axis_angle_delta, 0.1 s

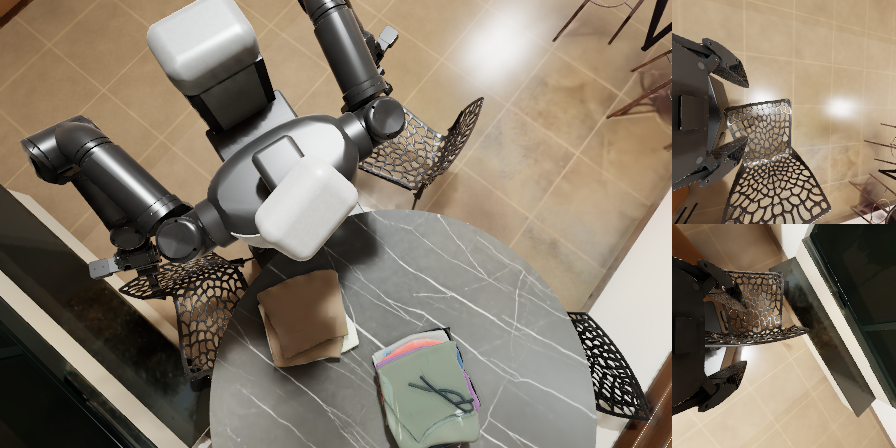R -141 -510 43, -7 -31 -95, -97 25 -1, 92. L -298 494 49, -6 34 -94, 96 28 4, 92. Camera 240 -35 1203, -15 10 -98, 55 84 0

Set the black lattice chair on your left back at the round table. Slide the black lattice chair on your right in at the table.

right position: 0.0 0.0 0.0
left position: 2.6 3.8 -0.1; rotation: 0.39 -0.12 -0.91 9.9
